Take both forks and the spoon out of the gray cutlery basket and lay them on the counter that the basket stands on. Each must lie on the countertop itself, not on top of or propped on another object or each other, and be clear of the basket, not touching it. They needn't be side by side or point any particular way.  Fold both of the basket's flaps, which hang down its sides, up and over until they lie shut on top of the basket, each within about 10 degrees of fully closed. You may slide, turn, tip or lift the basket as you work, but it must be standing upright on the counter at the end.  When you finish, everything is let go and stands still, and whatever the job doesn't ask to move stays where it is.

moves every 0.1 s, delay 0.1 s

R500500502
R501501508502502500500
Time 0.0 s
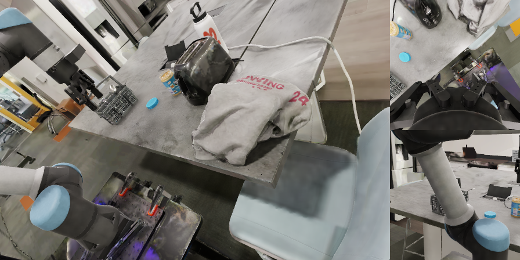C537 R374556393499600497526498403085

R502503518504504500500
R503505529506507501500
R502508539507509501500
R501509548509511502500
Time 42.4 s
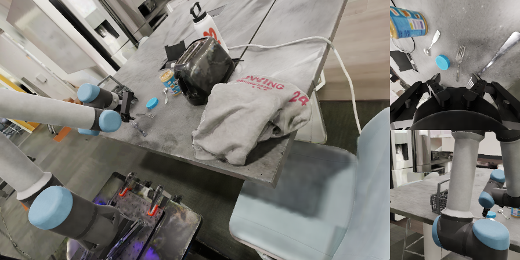C537 R344611462494582556456548424085

R471508517499496481500
R464506517501495479500
R459503518503496477500
R453498516504497476500
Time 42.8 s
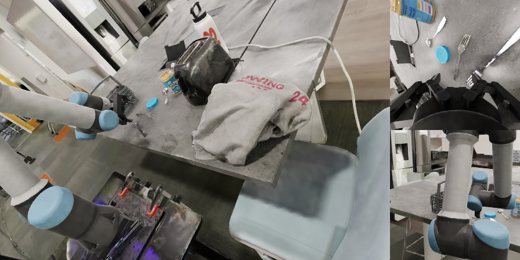C537 R333614467511582556473557422085

R448494514507497476500
R443489509509497477500
R441486503511498479500
R440484497512499482500
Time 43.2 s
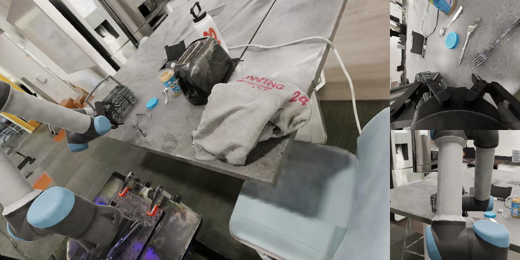C537 R315611471531570564494568427085

R443483492513500485500
R446484487513500487500
R452485484512500489500
R460488484510500492500
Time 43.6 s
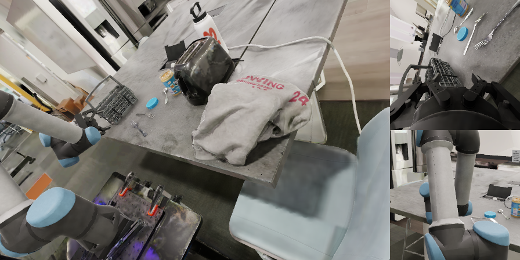C537 R292604466544550575510580441085

R471491487508500495500
R482494492505500497500
R492498496
R497500500
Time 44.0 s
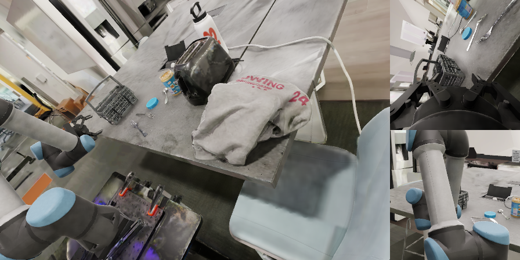C537 R285601462546542578514583447085

hold
hold
hold
hold
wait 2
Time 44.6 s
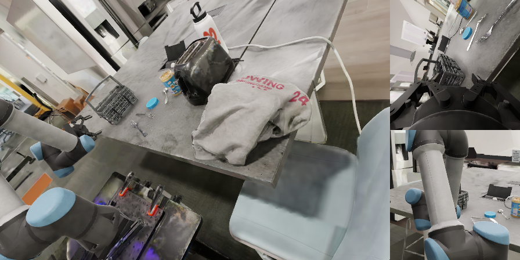C537 R284602462546542578514583447085

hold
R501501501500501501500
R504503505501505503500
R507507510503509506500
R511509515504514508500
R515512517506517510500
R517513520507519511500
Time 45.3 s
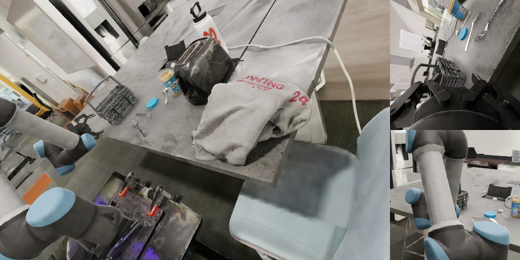C537 R287604466552543574501586449085

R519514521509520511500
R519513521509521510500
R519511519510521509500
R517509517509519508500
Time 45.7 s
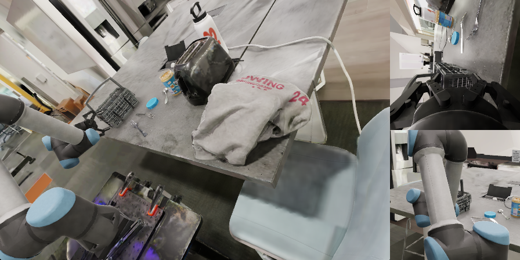C537 R293609473563544564478589461085

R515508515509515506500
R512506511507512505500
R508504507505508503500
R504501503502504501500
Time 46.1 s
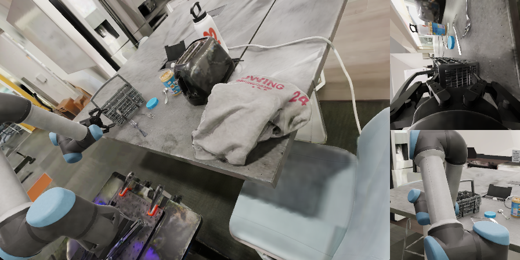C537 R297611478571542556465591475085

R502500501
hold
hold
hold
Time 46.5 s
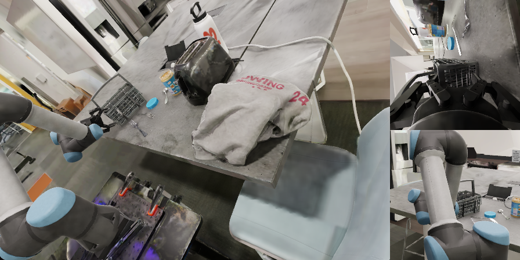C537 R298611479572542556465591477085

R497497497
R493494494
R489491492
R490491492
R491490490498498499500
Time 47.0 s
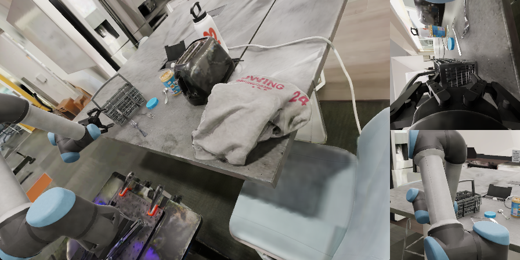C537 R296610477572542555465591477085

R493490488497496497500
R493490486496494496500
R493490486496494496500
R493490486495494496500
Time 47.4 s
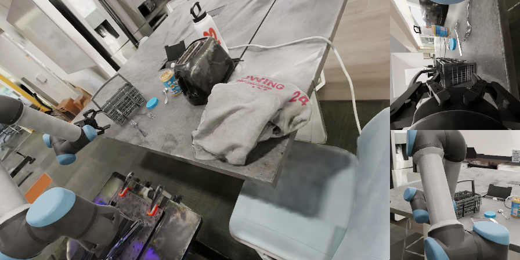C537 R293607473571542557469591472085

R494491490497496497500
R498494489496495497500
R501495487496494496500
R502496483494492495500
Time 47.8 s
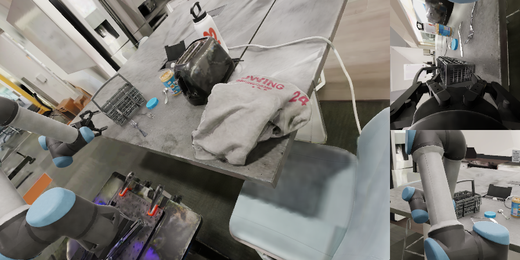C537 R292605469569542559475591466085

R502496483495493495500
R501496487496495497500
R502496489497495497500
R501496489497495497500
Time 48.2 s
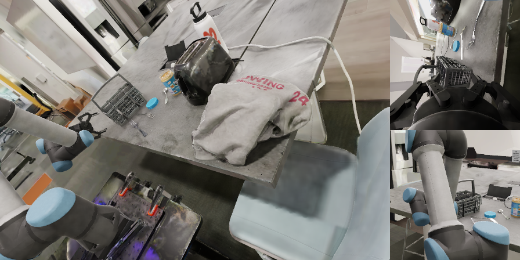C537 R293604464567542562483589459085

R502497487496494496500
R501497488496495497500
R501497490496495497500
R501497491497496497500
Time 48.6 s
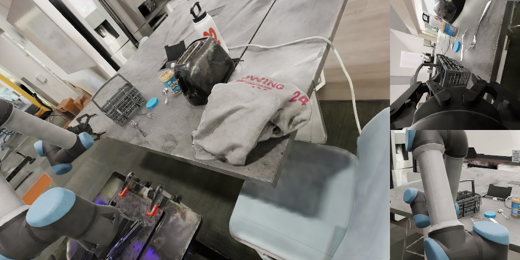C537 R293603460565542564489588454085

R501497492498497498500
R501497492498497498500
R501497493498497499500
R501497493498497498500
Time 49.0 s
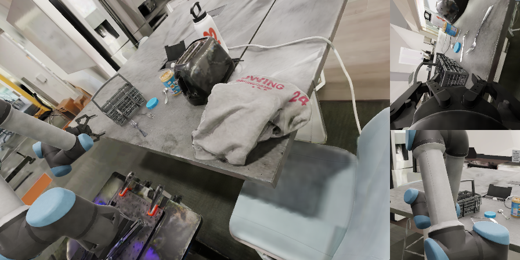C537 R294603458563542565494587451085

R500498494499497499500
R500498494499497498500
R500498495499498499500
R501498495498498498500
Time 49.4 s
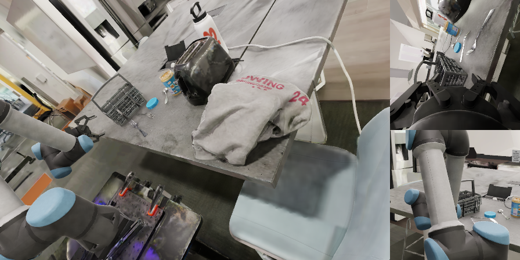C537 R294603456562542567497586449085

R501498495
R500498495
R500498496499499500500
R500498496499498499500
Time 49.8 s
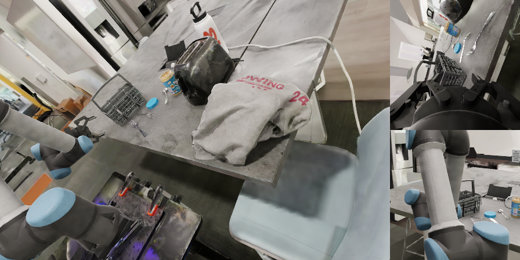C537 R294602455562542567499585447085

R500498496
R500498496
R500499497499499499500
R501499496
